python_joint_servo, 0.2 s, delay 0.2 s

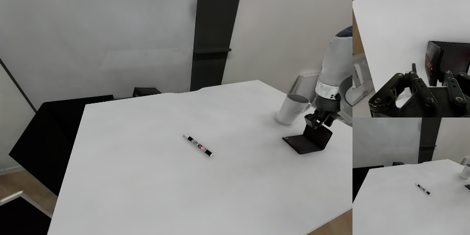R joints 11 28 -34 -135 -27 162 15, 456 -268 89, -7 -41 -91, 14 90 -42, 43. Camera 284 389 427, 73 -30 -61, -37 -93 2
arm.servo_j([0.190, 0.489, -0.600, -2.349, -0.466, 2.819, 0.260])
arm.gripper.move(0.043)

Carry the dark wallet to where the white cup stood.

arm.servo_j([-0.320, 0.386, -0.176, -2.344, -0.033, 2.774, -0.323])
arm.gripper.move(0.030)
